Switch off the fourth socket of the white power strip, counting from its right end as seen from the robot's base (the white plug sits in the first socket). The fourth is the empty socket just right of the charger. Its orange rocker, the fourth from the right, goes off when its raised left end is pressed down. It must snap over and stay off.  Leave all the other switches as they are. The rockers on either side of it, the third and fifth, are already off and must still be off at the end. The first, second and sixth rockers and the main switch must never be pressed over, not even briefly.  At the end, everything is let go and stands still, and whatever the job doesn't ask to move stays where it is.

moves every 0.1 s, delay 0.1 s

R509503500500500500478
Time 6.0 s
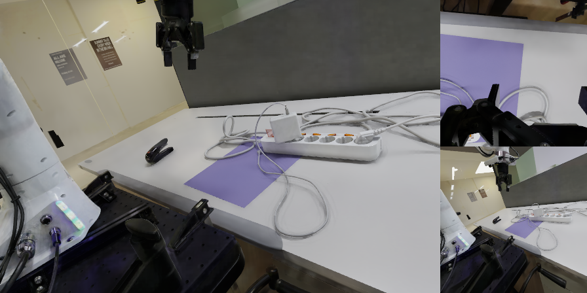C521 R471511418467594501431475568089e398400361

R518507500501501499478
R529511500501502498460
R532513500501502498469
R534512501501501499478
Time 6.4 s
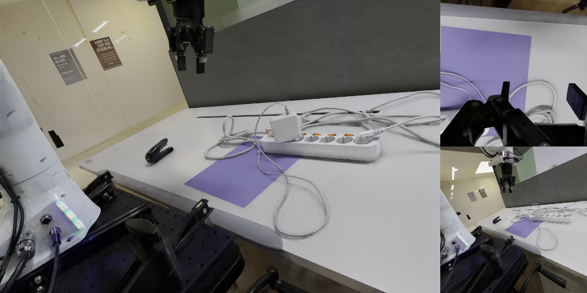C521 R480514417469595502431476569062e402400365

R520507501501501500487
R520508501501501499475
R525509501501501498478
R535515500502502498478
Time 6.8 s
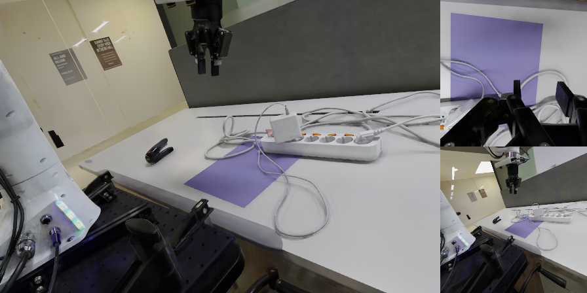C521 R491519417471596504432477570039e410402371

R522510501501501500484
R519508501501501499471
R524508502501501498478
R534516500501502498481
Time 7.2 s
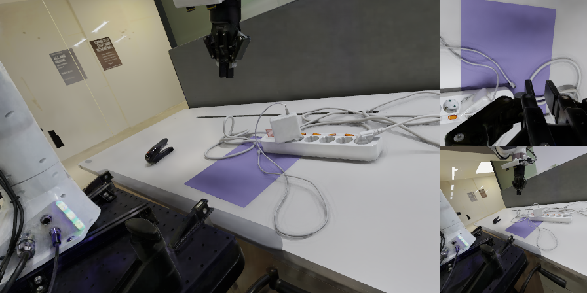C521 R500522417473596505433477571015e417405376

R522512501501501500491
R520508502501501499500
R524509501502501499500
R533517500502502498500
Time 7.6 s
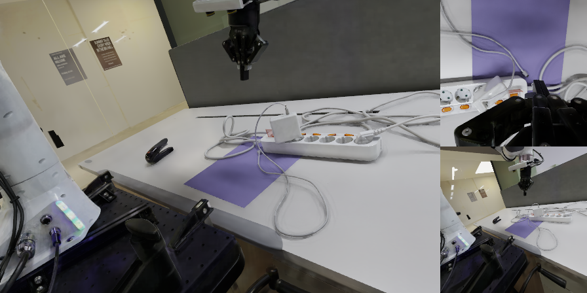C521 R510528417475597507434478572000e424408381

R521513500
R519509503
R523510503501501499500
R533520501501502499500
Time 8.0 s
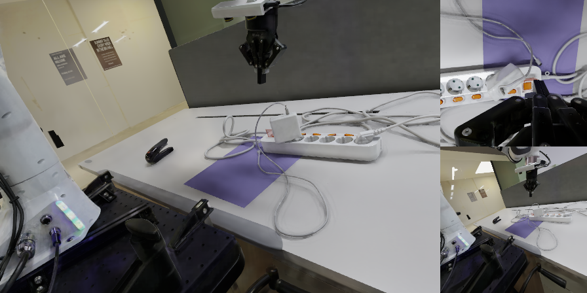C521 R520533417477597508435478573000e432413385

R520515500
R518511503501501499500
R522512503502501498500
R530522501502502498500
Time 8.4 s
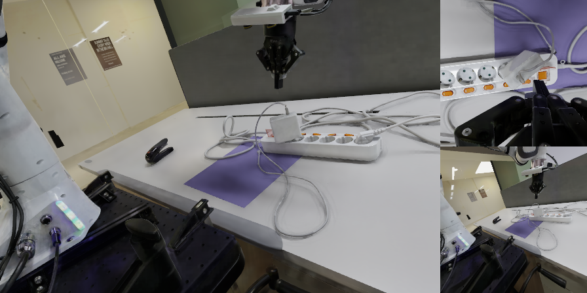C521 R531540417479597510436479574000e440420388

R519517501
R516513503501501499500
R519516504501501498500
R524527502501502498500
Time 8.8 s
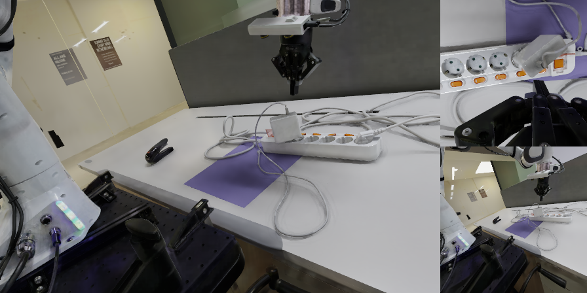C521 R540548418481598511437479575000e447427390

R516520502
R509512504
R507511504501501499500
R507518502
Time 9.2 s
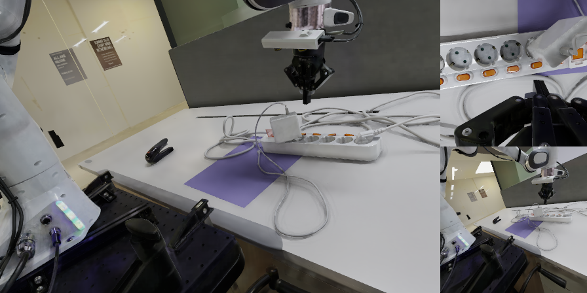C521 R544555418482598512438480576000e452433392

R507516501501501499500
R505509502
R504506502
R503505502
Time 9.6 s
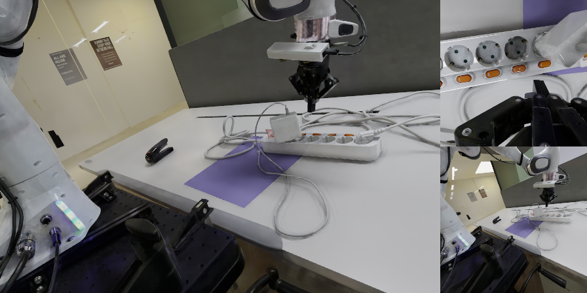C521 R546561418483598513439480577000e454437392

R503505502501500499500
R502505502
R501507501
R500508502501501499500
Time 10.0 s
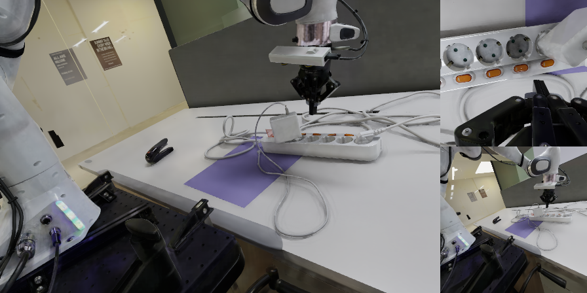C521 R547563419484598513439480576000e455438393

R501504502
hold
hold
hold
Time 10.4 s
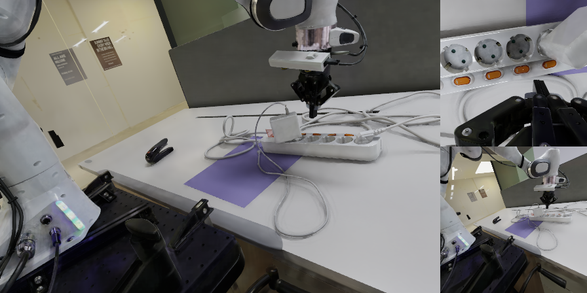C521 R547565419485598514439480577000e455439393

hold
R498506502
R496512503
R496521503
R497523503
R499517502
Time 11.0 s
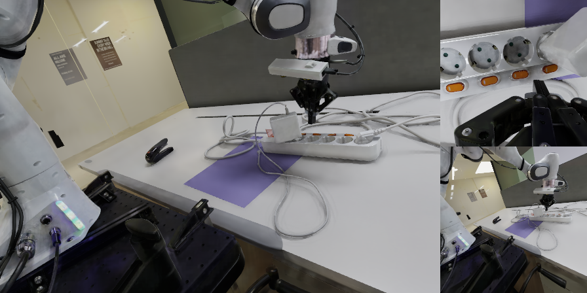C521 R545571420484598514439479577000e456441394

R501509501
R502506500
R501508500
R501508500
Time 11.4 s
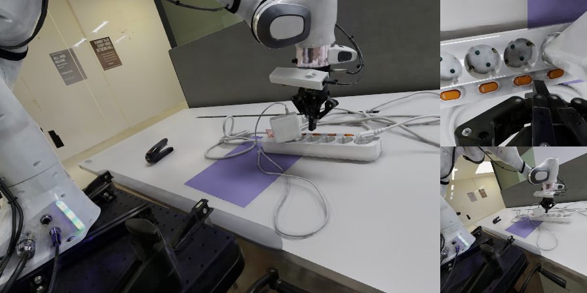C521 R545576420484598514439479577000e457443394

R501505501
R501503501
R501504500
R501505500
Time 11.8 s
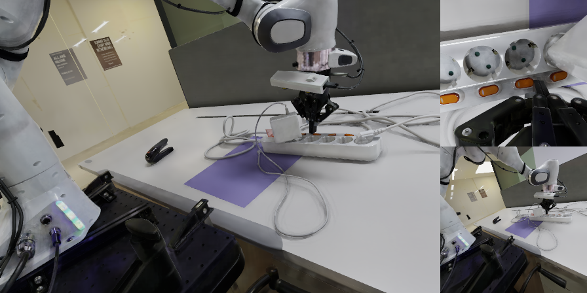C521 R545577420484598514439479577000e458444394

R500505500
R501505500
R501506500
R501499500
R501493500
R503477499
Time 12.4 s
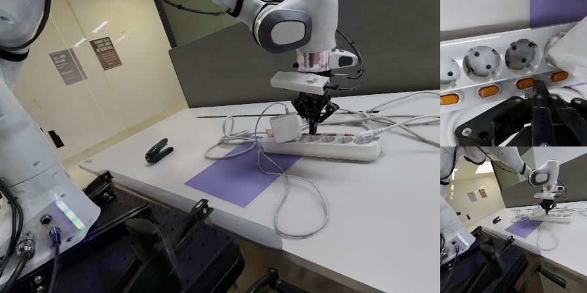C521 R545577421485598514439479577000e457443394

R504464497
R504455495499500501540
R504455496499500501540
R504462497499500500540
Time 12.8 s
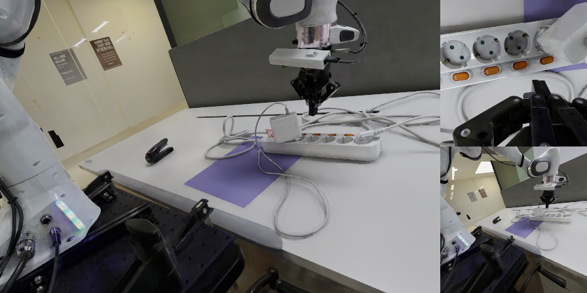C521 R547561420485598515439479577008e455438392

R504469497499500500540
R501486497499500500540
R500497499499500501540
R499503500499500500540
